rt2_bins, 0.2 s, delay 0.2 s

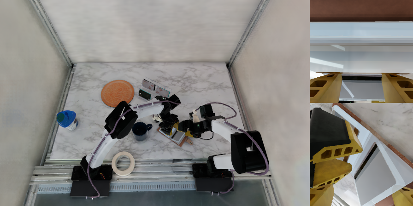R 206 -168 46, 11 65 -75, -11 -74 -66, 63. L 225 -121 16, -31 -38 -87, 79 -62 -1, 43. Camera -160 16 970, 51 -3 -86, -2 -100 2

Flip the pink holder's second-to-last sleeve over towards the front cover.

0 128 129 129 128 128 128 80 129 129 130 129 127 128 139
